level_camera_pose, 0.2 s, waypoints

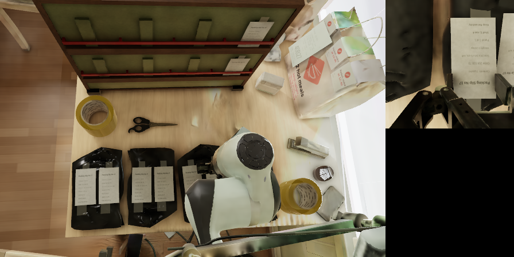R 176 811 98, 0 100 3, -99 0 -13, 56. Camera 899, 13 96 26, 99 -13 0
R544703275500600503401500487056

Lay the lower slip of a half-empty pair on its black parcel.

R545702276499600509401500487088
